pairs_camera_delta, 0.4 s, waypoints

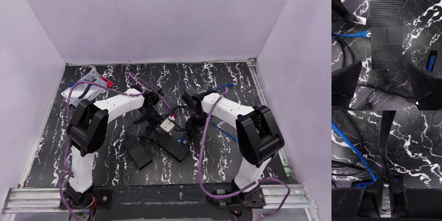R 117 113 878, 5 55 84, 65 61 -44, 10. L -8 111 864, 57 75 33, -64 66 -39, 86. Camera 843, 0 -53 -84

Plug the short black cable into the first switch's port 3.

R: position x=-4 y=+1 z=+10 rotation rx=+1.2 ry=-1.2 rz=+0.1 grip=-10 | L: position x=-3 y=+16 z=+19 rotation rx=-1.0 ry=-1.7 rz=-0.3
